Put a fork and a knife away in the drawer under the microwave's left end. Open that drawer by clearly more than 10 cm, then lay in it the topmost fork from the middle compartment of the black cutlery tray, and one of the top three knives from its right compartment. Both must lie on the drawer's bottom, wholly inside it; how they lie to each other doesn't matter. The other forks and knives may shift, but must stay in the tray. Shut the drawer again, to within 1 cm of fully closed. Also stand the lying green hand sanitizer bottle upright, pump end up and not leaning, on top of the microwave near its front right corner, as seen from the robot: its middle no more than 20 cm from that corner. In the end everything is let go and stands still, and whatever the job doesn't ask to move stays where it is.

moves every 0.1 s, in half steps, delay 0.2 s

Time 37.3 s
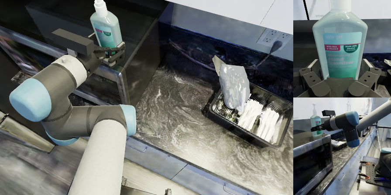C560 R474596362541527587591500458085

R460436412
R431418397491492489500
R406406390482484478500
R385398391472476468500
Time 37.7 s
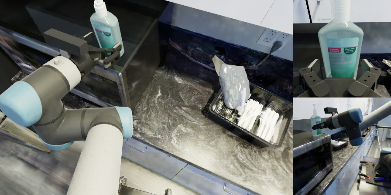C560 R471591356541527587591500458085

R408420417477478472500
R401416419472476468500
R397414419471474466460
R384404413468472461460
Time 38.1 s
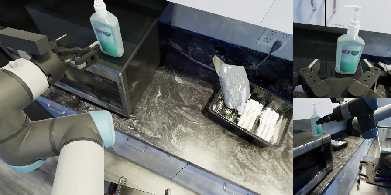C560 R459580344537531588593487466085

R408422429475476468460
R402418423474476467490
R397414419471474466460
R419430436477480472473
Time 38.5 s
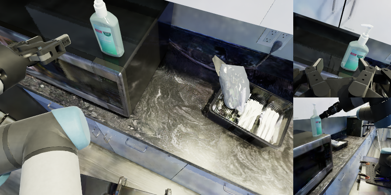C560 R447571335532537587593470478064

R442448453483484480485
R467468471490490487485
R484482484496494493500
R492490493
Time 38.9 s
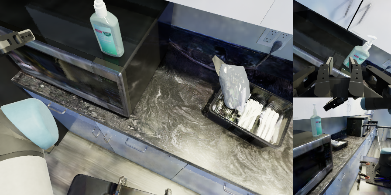C560 R437563327529542586590458490032

R496494498
R499496498
hold
hold
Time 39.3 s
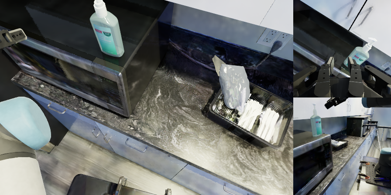C560 R435561326528543586589456492030

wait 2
R495506507
R480524525495498496500
R456554551489494490500
R426594583483490482500
R393636611477484476500
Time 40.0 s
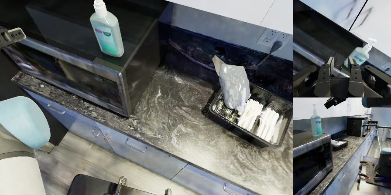C560 R435561327528543586589455493030

R364684633470480469500
R386656606476482475500
R371694612471480471500
R357734612468476465500
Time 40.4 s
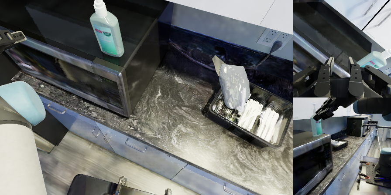C560 R424575338528547584585447502030

R383696589474480471500
R367744589469476467500
R402688562477482476500
R385740560471478471500
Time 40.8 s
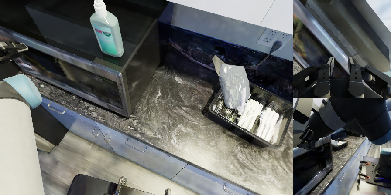C560 R408599351527553580577438515030

R414688543478482478500
R399748541473478469500
R423694527480482477500
R410752520474478471500
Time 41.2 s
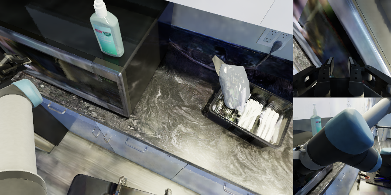C560 R396624359527559576568432528030

R433696512480482477500
R425750502475478473500
R443694498481484479500
R439740487476480475500
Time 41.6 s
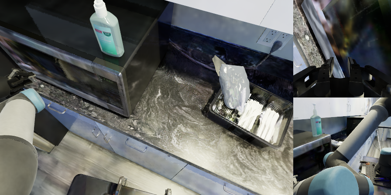C560 R386650362527563573558429540030

R443770473474478471500
R455722475479480475500
R461736465479480475500
R470724460480480477500
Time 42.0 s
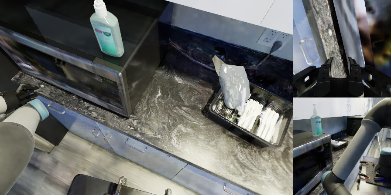C560 R379677361528567569546428551030

R477708456481482479500
R484668461483486482500
R490618471488490488500
R496572481493494492500
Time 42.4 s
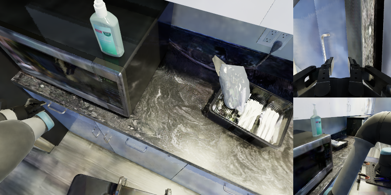C560 R374703357529569566535428560030

R498542489495496496500
R499524494
R500516496
R500512496
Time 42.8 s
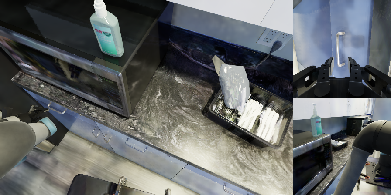C560 R374713354530571564530429564030

R501510497
R499506498
hold
hold
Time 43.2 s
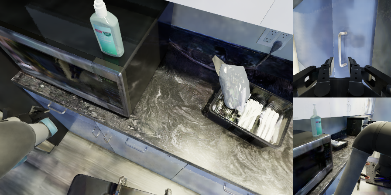C560 R374714354530571564530429564030

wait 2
R502508508
R503516517
R504524523
R504530527
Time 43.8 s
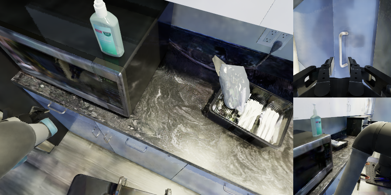C560 R373715354530571564529430565030

R505530529
R505530529
R506524522
R508520521
